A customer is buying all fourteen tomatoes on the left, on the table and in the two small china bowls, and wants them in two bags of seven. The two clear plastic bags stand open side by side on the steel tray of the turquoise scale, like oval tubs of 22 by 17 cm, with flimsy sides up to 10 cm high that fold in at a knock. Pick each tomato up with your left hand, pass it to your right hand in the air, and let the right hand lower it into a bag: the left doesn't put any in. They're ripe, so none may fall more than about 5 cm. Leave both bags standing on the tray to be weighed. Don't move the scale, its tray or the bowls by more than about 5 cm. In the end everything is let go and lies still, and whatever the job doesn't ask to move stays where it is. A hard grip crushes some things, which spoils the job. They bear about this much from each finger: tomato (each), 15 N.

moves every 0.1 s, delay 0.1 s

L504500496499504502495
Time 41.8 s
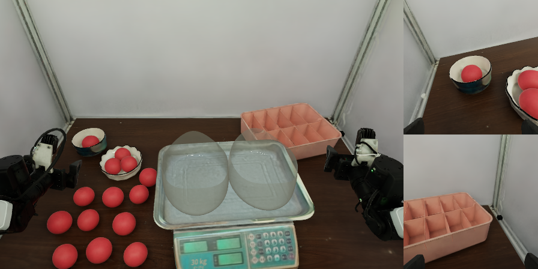C539 R605621387510507599599497490095 L399634384505524597598518491095

L507499493497508503495
L517498483494519508495
L527495475491529512495
L538495467488539515495
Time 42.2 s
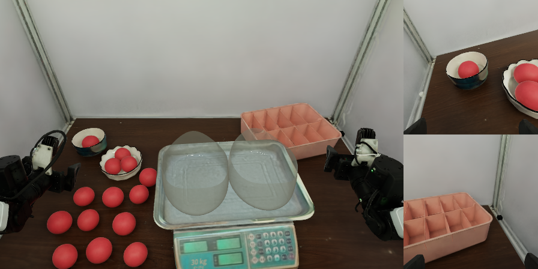C539 R605621387510507599599497490095 L399635381510528595596521484089

L546498463486546517495
L551505457483549517495
L554512450480551518495
L555516443479551517495
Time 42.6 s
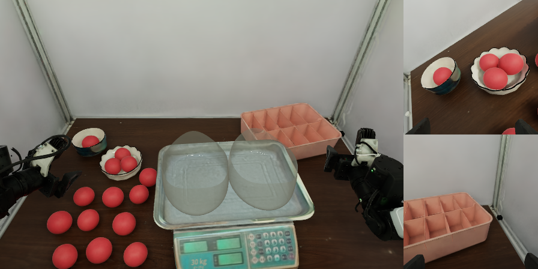C539 R605621387510507599599497490095 L408631374537541583579533448082

L555515439479551517495
L558516435479552516500
L557518432478552516500
L555519429479550516500
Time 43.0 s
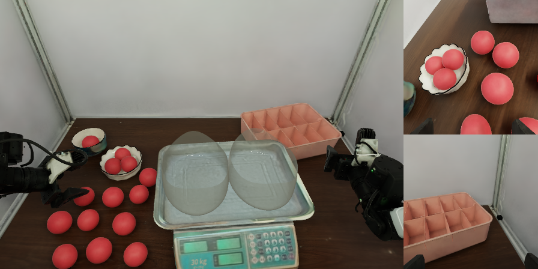C539 R605621387510507599599497490095 L423633362558563552540533415077

L551518428480549517500
L547520430481545518500
L543521433482543519500
L536520441484536517500
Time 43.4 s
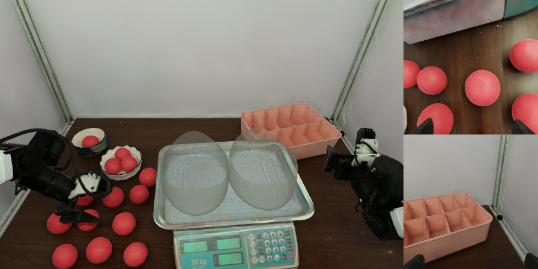C539 R605621387510507599599497490095 L441639344562578508489519402077

L529517449487530515500
L519511464491520511500
L512506474493513508500
L506501485495507505500
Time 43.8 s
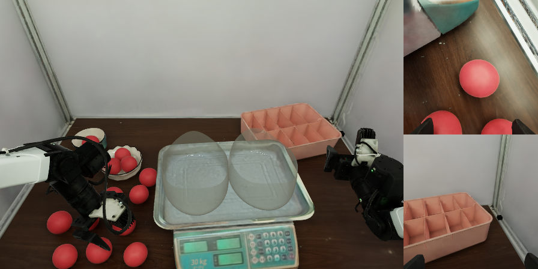C539 R605621387510507599599497490095 L452646330549585481457504410077

L502498491496503504500
L500497494497502502500
L500496494497501502500
L501496493497501501500
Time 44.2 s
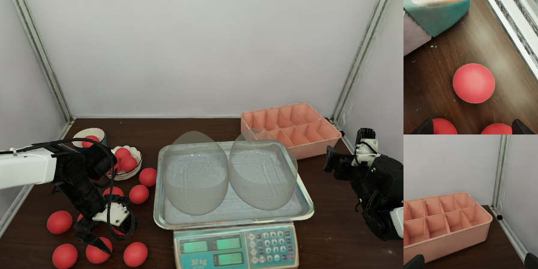C539 R605621387510507599599497490095 L453647329546587479454503411077

L501496493496501501500
L501496494497501501500
L500497495
L500499496
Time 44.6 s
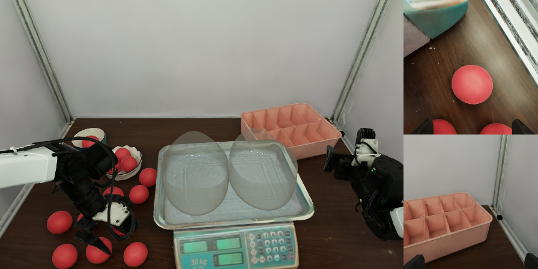C539 R605621387510507599599497490095 L453646329545587478453502412077

L500500497
hold
hold
hold
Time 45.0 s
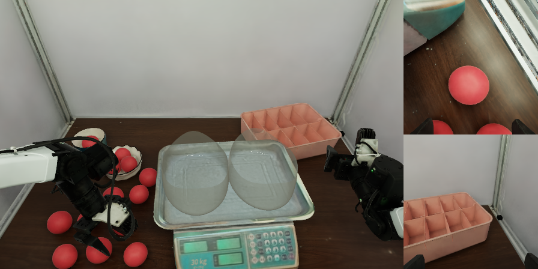C539 R605621387510507599599497490095 L453646328544587476453500412077

L507505499
L513510498
L517519495
L518527495
L515529495
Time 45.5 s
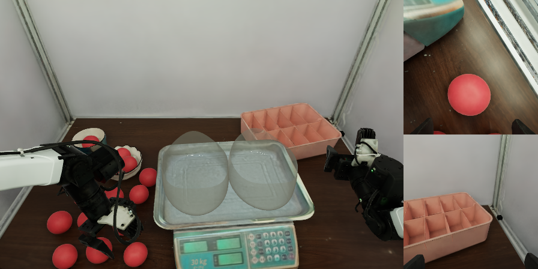C539 R605621387510507599599497490095 L456648326543587475451499413077

L514528497
L512523500502498498500
L511520501502498498500
L507515501
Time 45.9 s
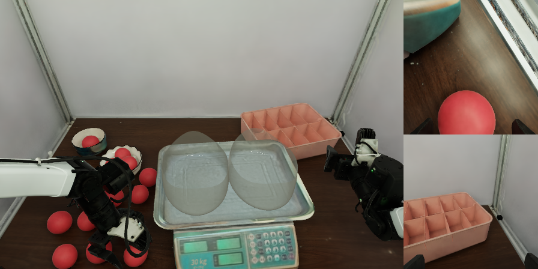C539 R605621387510507599599497490095 L460655324543587474452498413077

L505511502
L503508501502499499495
L501507500501499499495
L500507499501500500495
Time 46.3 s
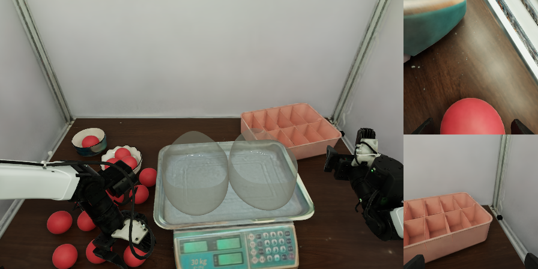C539 R605621387510507599599497490095 L462657324544586475453499412074

L499507499501500500495
L499506500501500500495
L498506500501500500495
L498505500500500500495
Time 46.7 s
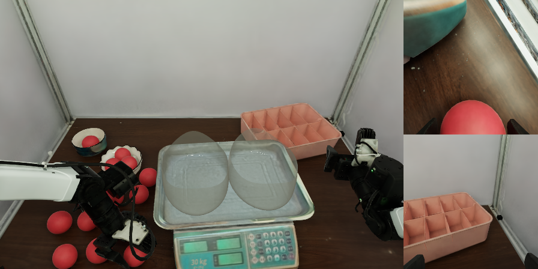C539 R605621387510507599599497490095 L462657324544586476453500412067

L499504500500500500495
L499502501500500500495
L499500501501500500495
L499500501500500500495
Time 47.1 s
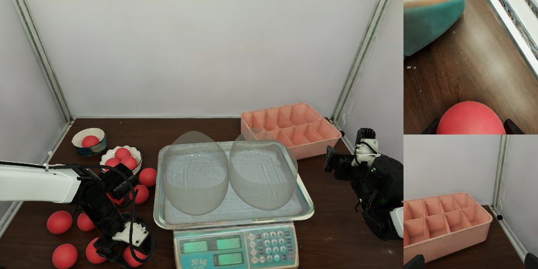C539 R605621387510507599599497490095 L462659324544586476453500412061

L499500500500500500495
L498500500500500501495
L498500500500500501495
L498500500500500501495
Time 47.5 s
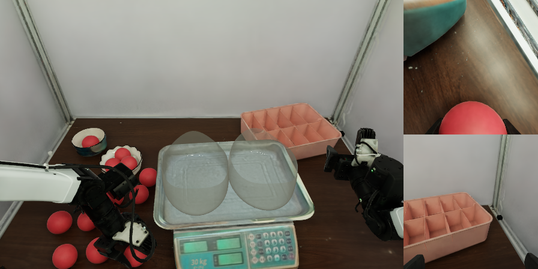C539 R605621387510507599599497490095 L462659324545586476453500412055

hold
hold
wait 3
R498491498498499502495 L497492500
R497482497497497503495 L495484502
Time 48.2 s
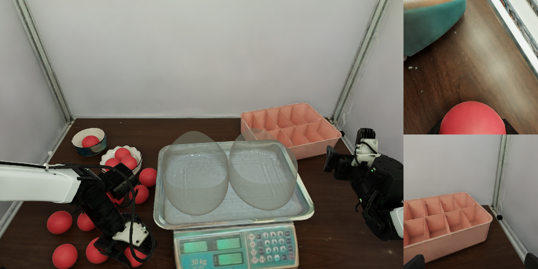C539 R605621387510508599599497490095 L462659324544586476453500412053

R492456493493493507495 L495465505500496496500
R487433493491490512495 L496447508501492490500
R475422488484486517495 L507429516504483477500
R466432481475482520495 L516419516504475467500
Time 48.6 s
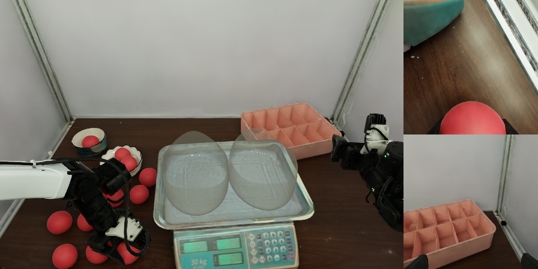C539 R603603385504507600600502496088 L458652325545586478457500409052

R446464474464478522495 L526414518502470460500
R431483467459475524495 L532412520500468456500
R414501461458474525500 L538410528499468456500
R410510458460476525500 L542405536499469455500
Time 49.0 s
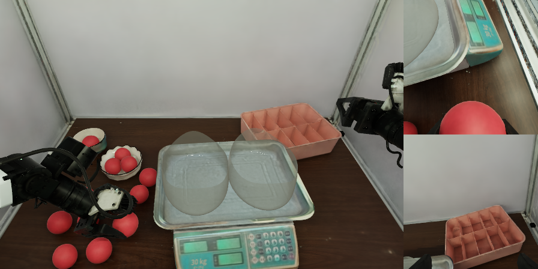C539 R588579379481522596596522514082 L460630330572569503489516402052

R410516458463479523500 L541409539500473460500
R412514459466482523500 L539415536502479464500
R414511462470484523500 L530431529503484472500
R415505464473486524500 L523440526505488478500
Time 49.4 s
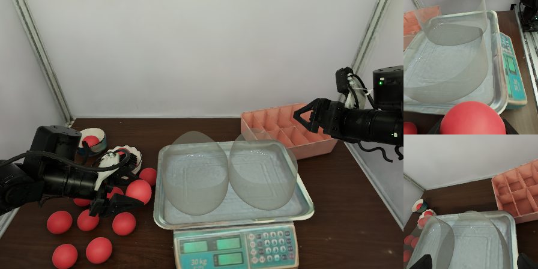C539 R557586368451547574584547526081 L469613339586546523520511403052

R414500466476486525500 L517450519506492483500
R411497467477486525500 L514457514508496487500
R409493469478486526500 L512460510509498488500
R405487471480486528500 L510462507509500489500
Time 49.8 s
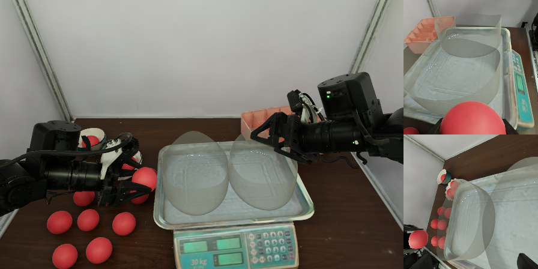C539 R531594357433555550571567522081 L472609343586540530530507405052

R406482472481486529500 L510463507510500490500
R407479473482486530500 L510465506510501491500
R419475476484487528500 L509467505510501491500
R429471479487488526500 L507475504508501493500
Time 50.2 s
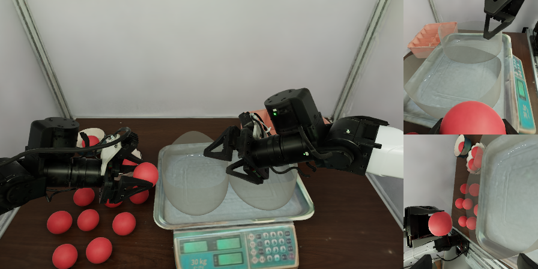C539 R504600347419551528556582513081 L473604343588536532531508405052

R447468484491491522500 L504485503505500495500
R459466488494493519500 L502491502503500497500
R474467492498495515500 L501495501
R483469495500497512500 L500497500
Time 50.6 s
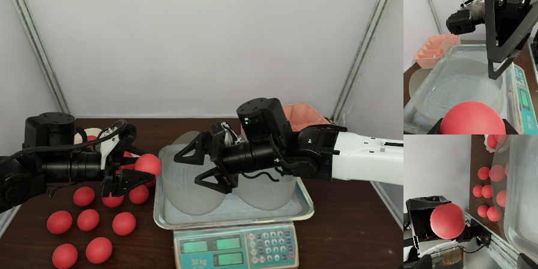C539 R490600343411542517543590507081 L474600345589530533531511406052

R488472496501498509500 L500499500
R490475496501498508500
R491476496502498507500
R491477497502498507500
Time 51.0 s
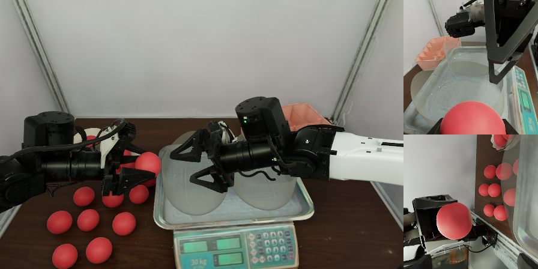C539 R488598343409539516540591506081 L474599345590529533531512406052

R493480497502498506500
R495487498501498504500
R498496499
hold
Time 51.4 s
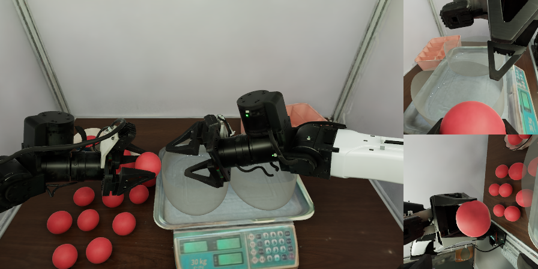C539 R486592342407533515534594508081 L474599345590529533531512406052

R500503500
R501502501
R501502501
hold
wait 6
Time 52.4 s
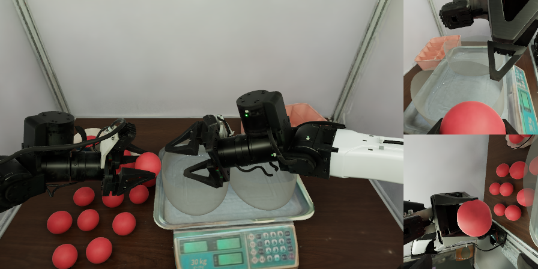C539 R486592342407533514534594508081 L474599345590530533531512406052

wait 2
R491505502
R482509504
R467514506500501500495
R457516506501501500495
R457510505501501502495
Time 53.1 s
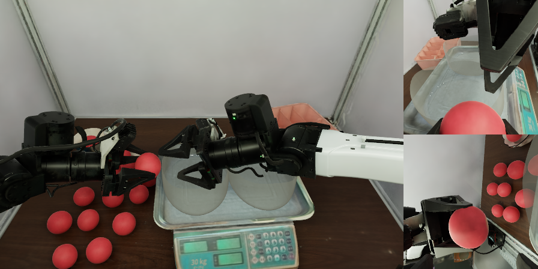C539 R480597343407536513537593507078 L474599345589530533531512406052

R462504506502502503495
R475497507502502504495
R482493506503503504495
R490493504502502503495
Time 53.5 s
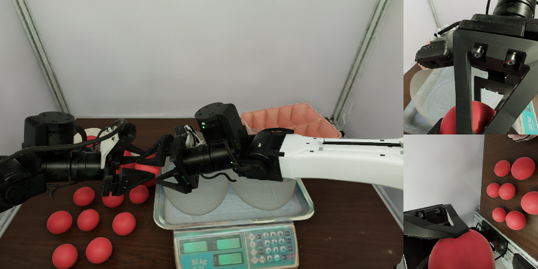C539 R469602344408536512537593506072 L474599345589530533531512406052

R493492502502502503495
R496492500502502503495
R496493500502502503495
R496493500502502502495
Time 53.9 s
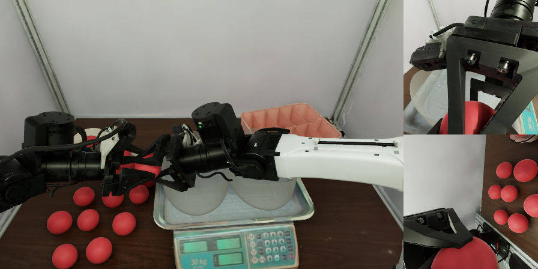C539 R468602345407536513537593507066 L474599345589530533531512406052

R497494500502501502495
R498495500502501502495
R498496501501501502495
R499497501501501501495
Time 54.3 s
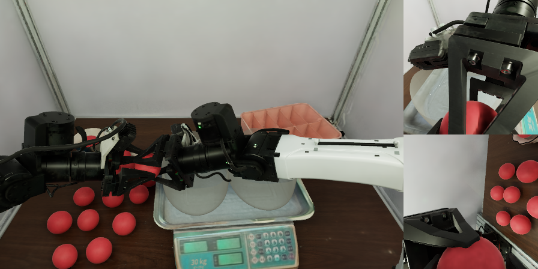C539 R467601345407534514535593508059 L474599345589530533531512406052

R500499500500500500495
R500500500500500500495
R500500499500500500495
R500500499500499500495
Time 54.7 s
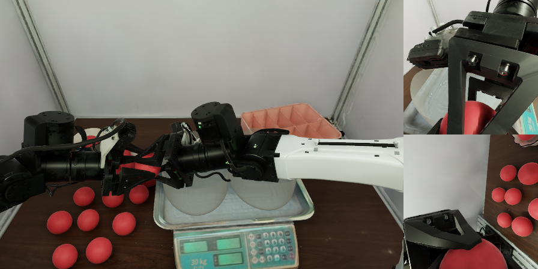C539 R467600345407533515535593508053 L474599345589530533531512406052

R500500499500499500495
hold
hold
hold
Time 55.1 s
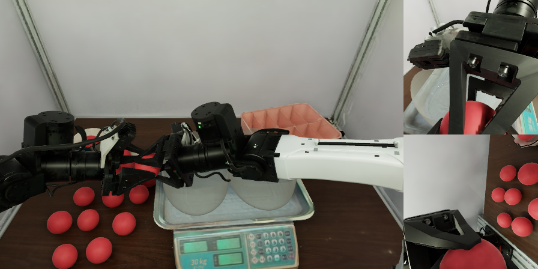C539 R467600345407533515535593508049 L474599345589530533531512406052

hold
L500501500500500500528
L500501500500500500528
L500502500500500500519
L500502499
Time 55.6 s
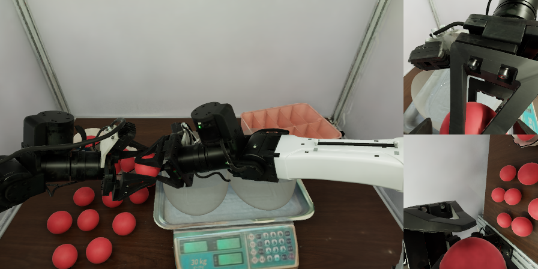C539 R467600345407534515535593508049 L474599345590529534531512406079

L499503499
L499503499
R509496499 L491501497
R518493498501499500500 L483498494
R528493501511491496500 L462505486498500504500
R537493505521483493500 L445517478495500508500
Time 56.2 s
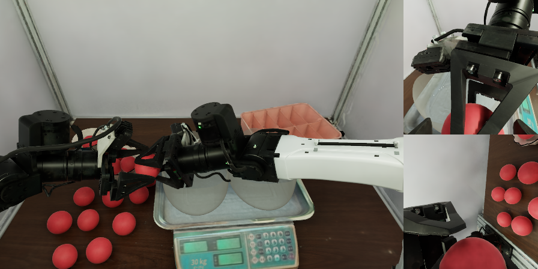C539 R468601344407534514535593508049 L473596344590527534531514406079

R536492511531475491500 L435543470490500516500
R533496515538470490500 L435567463484502521500
R526500513541466488500 L439588459478503527500
R520501510542463488500 L440597456474503530500
